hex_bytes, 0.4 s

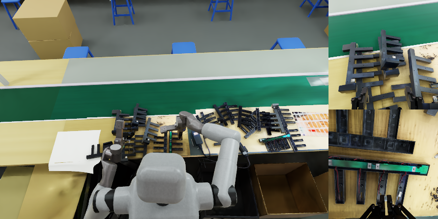R 82 1302 622, -5 100 5, -7 -5 100, 4. L -269 1157 591, 9 59 80, 99 1 -11, 70. Camera 1333, -2 83 55, 100 2 0

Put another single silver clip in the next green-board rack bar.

7F67C785A7E17FC81EFFF800800800800800800000
